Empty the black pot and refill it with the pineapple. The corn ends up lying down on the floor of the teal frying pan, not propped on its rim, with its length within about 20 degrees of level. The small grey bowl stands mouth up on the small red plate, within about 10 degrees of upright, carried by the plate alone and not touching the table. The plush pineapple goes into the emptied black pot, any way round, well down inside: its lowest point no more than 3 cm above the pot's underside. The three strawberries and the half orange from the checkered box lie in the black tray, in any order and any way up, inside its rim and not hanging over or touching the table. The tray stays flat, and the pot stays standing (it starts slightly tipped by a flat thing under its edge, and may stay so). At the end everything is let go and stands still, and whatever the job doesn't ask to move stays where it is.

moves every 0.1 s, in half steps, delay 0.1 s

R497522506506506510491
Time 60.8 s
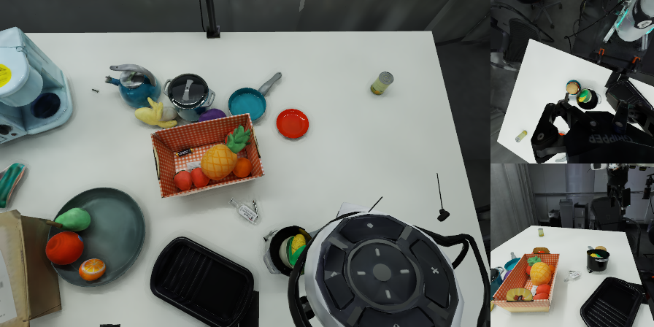C573 R538626234523596484409515461089e516529129

R493542511513510518491
R485580522523520535477
R480610530531528549483
R480628533532532560469
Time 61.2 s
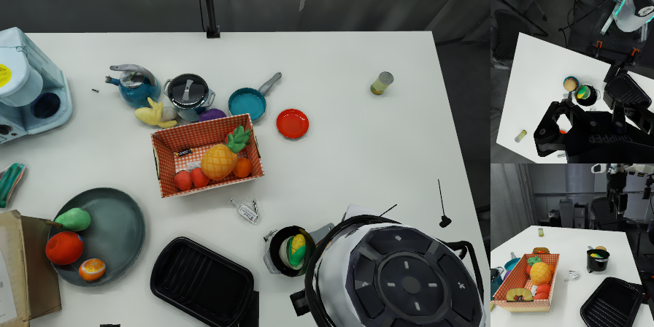C573 R536632237512599490406508467071e517529130

R480636533533534564480
R479632535530534564467
R478630538529532562474
R483606535521526548477
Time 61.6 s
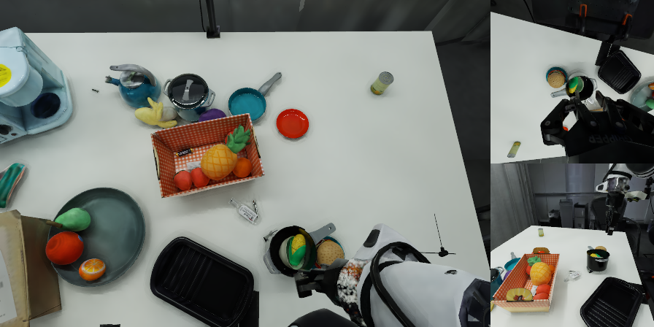C573 R532652241477597507404479483040e521529137

R492586530516520535487
R500552523510512517495
R503524521507506508500
R505504520
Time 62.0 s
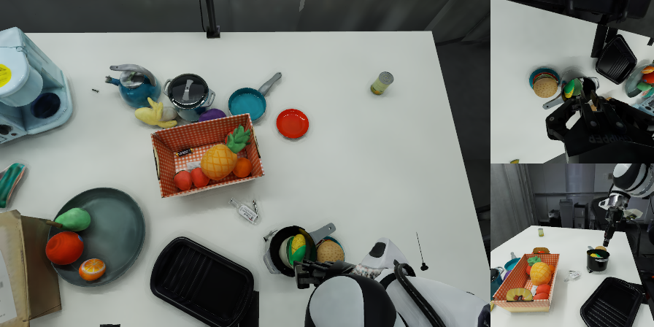C573 R530665243461590516408461491022e522529148

R505494520
R506492518
R505494513
R506496510
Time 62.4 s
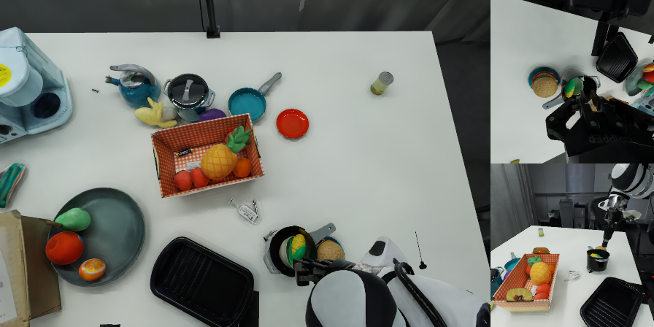C573 R530665245460590517408461491022e522529150

R504500507
hold
hold
hold
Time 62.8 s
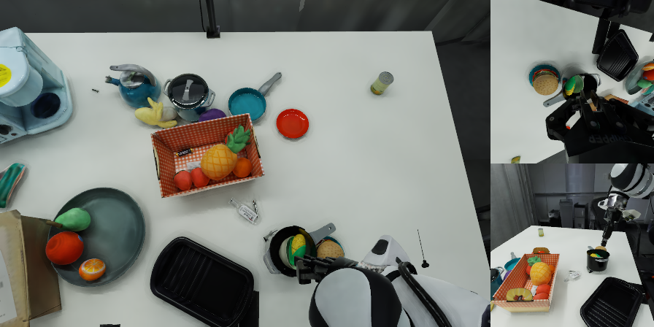C573 R530664246460590519408461491022e522529150

hold
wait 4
R493508504492504498500
R489516509482508497500
R478542513483508498500
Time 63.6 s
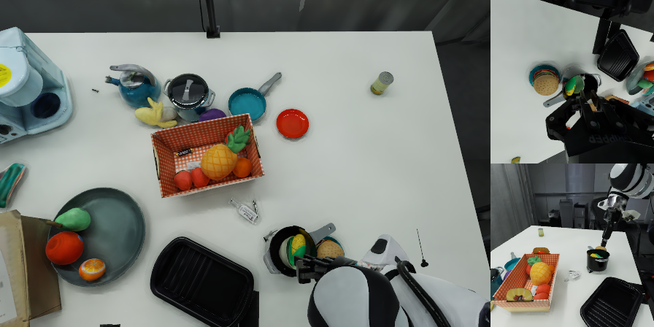C573 R530665246460590518408461492022e521530152

R469566514485504497500
R468574512489502497500
R474572511492500498500
R480562509
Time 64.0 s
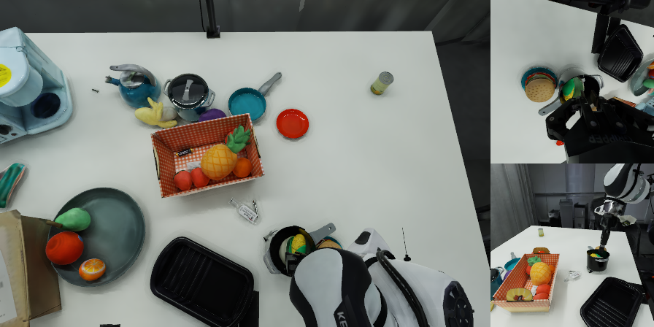C573 R526672248461591514408461496022e519531160

R485550511
R492540509
R496536509
R499524505
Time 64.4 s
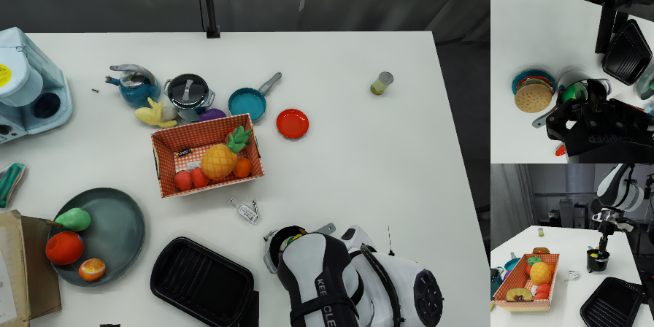C573 R524680249461591513408461497022e515533168

R499514503
R499506503
R497502502
R492500502
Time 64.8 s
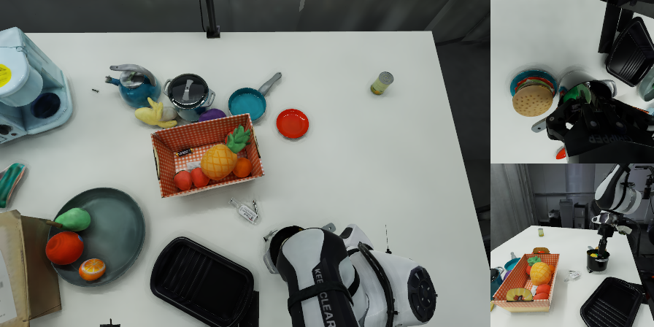C573 R524682249461591512408462497022e514535171

R488502500
R486502499500500500478
R486502499500500500478
R489502497500500500482
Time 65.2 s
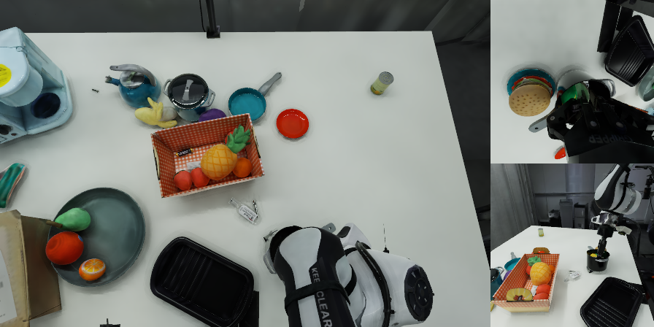C573 R523682250461591513408461496013e514535171

R493502495500502500492
R495502496
R497502495
R496502493
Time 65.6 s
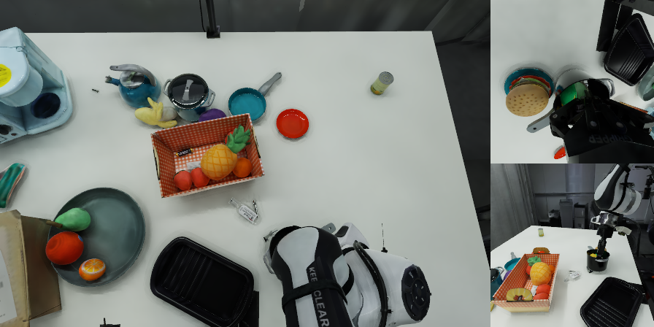C573 R522682250461591513408461497004e514535172

R496502493
R496502493
R498502492
R498500492
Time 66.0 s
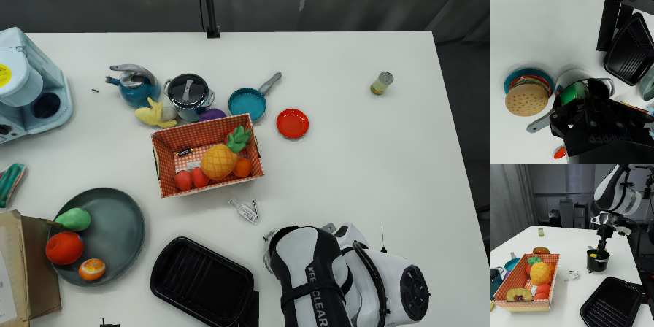C573 R522682250462591513408462497004e514535172

R498500492
R498500492
R498500492
R498500492
R499500494
R501500495
hold
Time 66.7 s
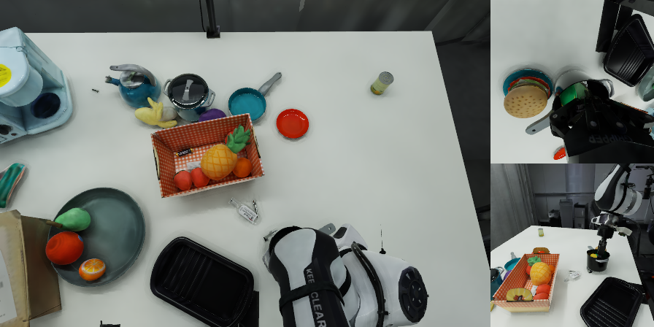C573 R521683249461591513408462497004e514535171

hold
hold
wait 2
R499482505
R497464506
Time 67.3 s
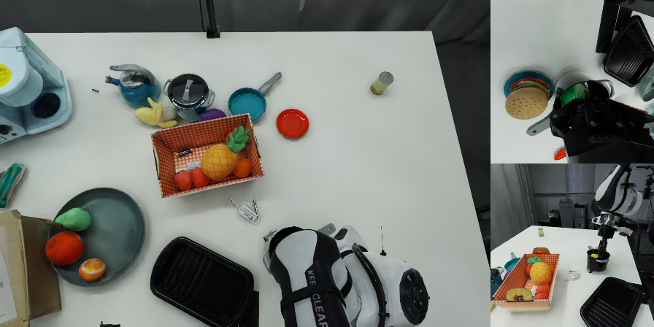C573 R522683249461591513408461497004e514534171

R498438508501498497496
R498412513501498495496
R502392511504498486496
R504384507504500479496
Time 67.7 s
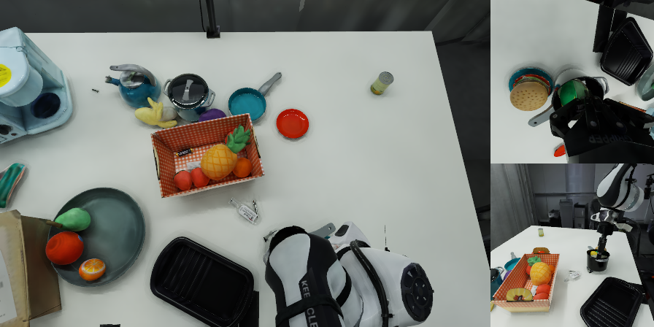C573 R522677250464593511407464497004e515533166

R505396501505500469496
R503414498506500462496
R500434507507498464496
R501448518508494465496
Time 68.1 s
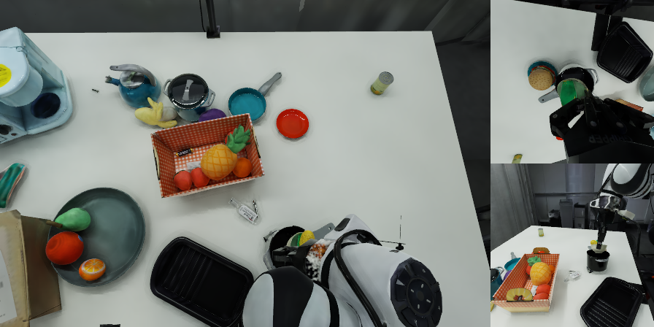C573 R523664251479597512402479496004e519529152

R508472562508490470496
R516490604506488471496
R521512647506482471496
R524532680505478469496
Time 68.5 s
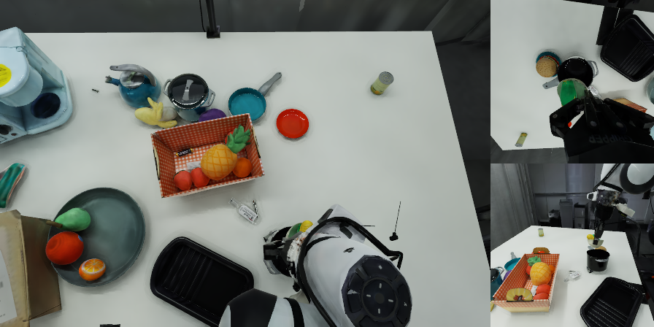C573 R522658257492598516401494491004e517529150

R526550700502472468496
R525560710502466468496
R523564715502458468496
R523562718505452469496
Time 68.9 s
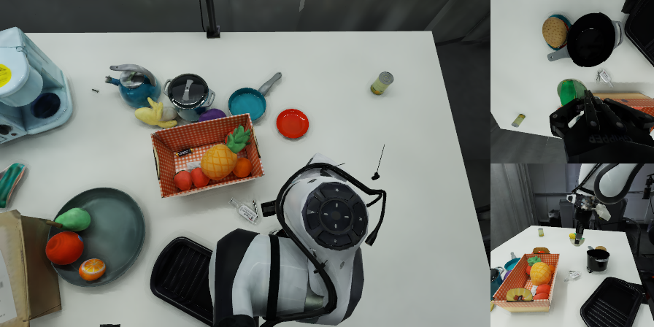C573 R524662281502598519402506479004e512535170

R523560718506446471496
R524556717506442471496
R524554713506440474496
R522552709506438474496
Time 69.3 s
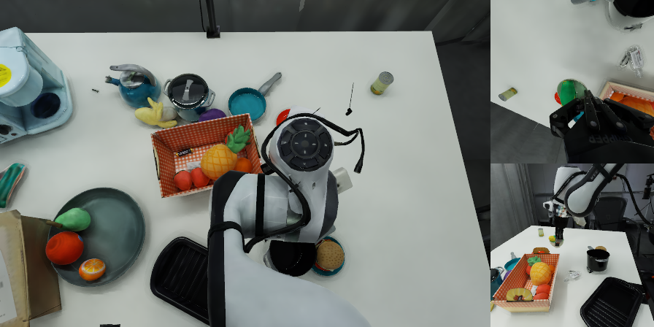C573 R526669308509596525412519457004e509547191

R517546677505446476496
R515540644502454480496
R507530595498468485496
R503518561497478490496
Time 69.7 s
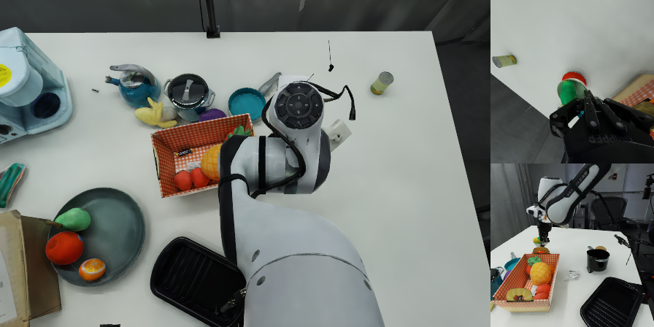C573 R528674330511594531426529439004e511560205

R500508535496486493496
R499504522494490494496
R499502514494492494496
R498504513494492494496
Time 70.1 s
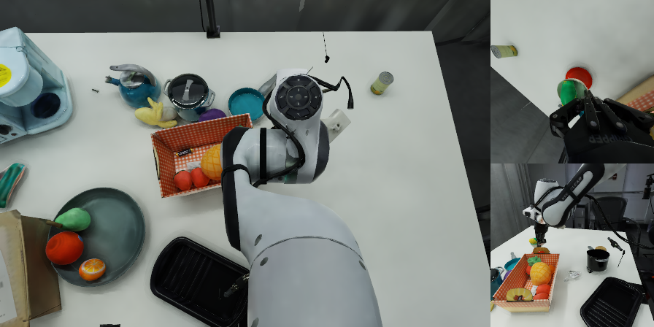C573 R528676334511594532429530436004e512565208

R498504513497494495496
R499504510
R500504507
hold
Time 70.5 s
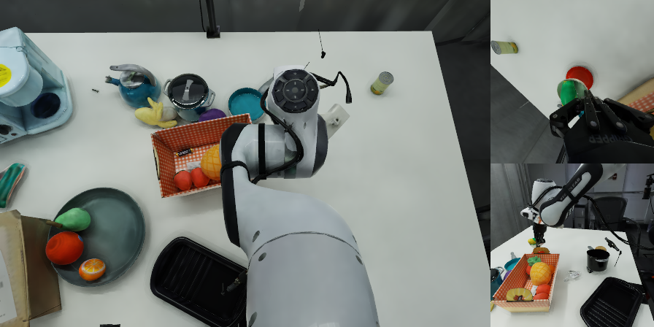C573 R528676335512594531432531434004e512566209

hold
hold
R500496496
R500496496
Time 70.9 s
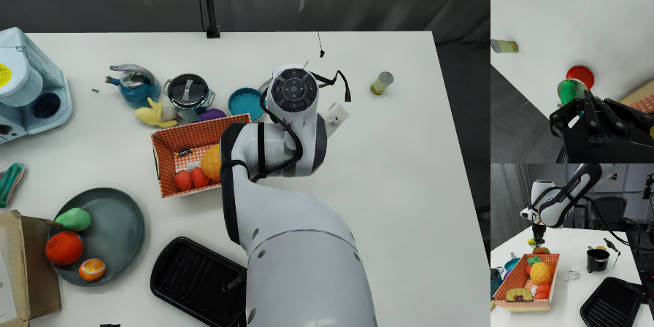C573 R528677336512594531432531433004e512567209

R500498496
R500498496
R500498496
R500498496
R501520495498500504496
R504542495497500506496
R504560495497500506496
R503572498500500507496
R500564504501500506496
R498552513504500507496
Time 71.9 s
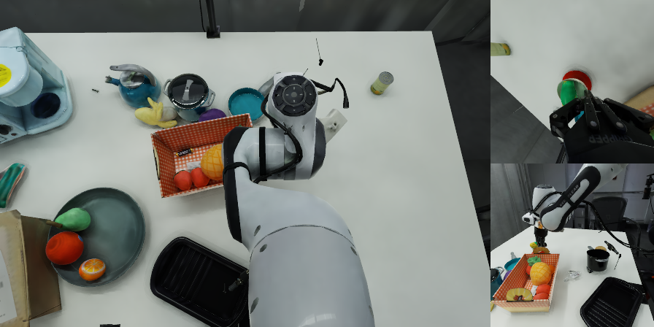C573 R529683334512595528432528432004e512569210

R496532516506500506496
R496518521507500505496
R496508521508500507518
R498506520507500505518
